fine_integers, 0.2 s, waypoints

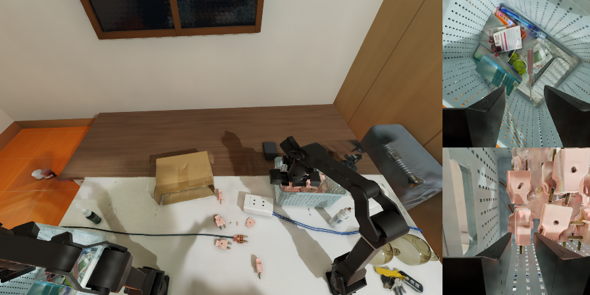R 330 -204 105, 12 -2 -99, -9 -100 0, 22. L 43 592 211, 2 20 -98, 45 -88 -17, 40. Camera -74 67 817, 66 1 -75, -2 -100 -3
32996,-20406,10494,31232,-1457,1814,2241,4286,59194,21092,-28681,-6742,-1018,4004

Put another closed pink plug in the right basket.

32382,-19116,14835,31376,-2192,1448,2613,4288,59208,21092,-28682,-6731,-1025,3972
